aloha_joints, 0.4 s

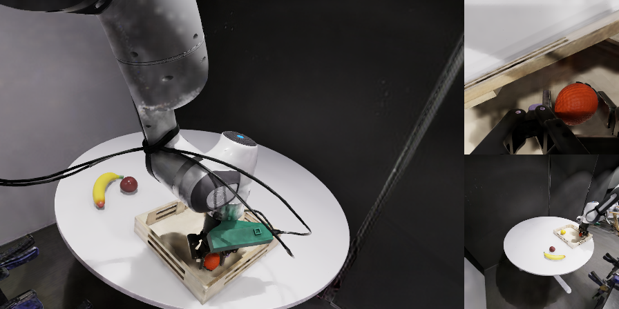R joints -35 45 11 -111 -19 155 -66, 554 -222 23, 0 0 -100, -85 53 0, 48. Camera 106 -480 578, 77 46 -44, 58 -79 20
[-0.603, 0.794, 0.193, -1.945, -0.336, 2.713, -1.154, 0.57]

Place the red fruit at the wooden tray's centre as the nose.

[-0.604, 0.793, 0.194, -1.945, -0.336, 2.710, -1.154, 0.03]
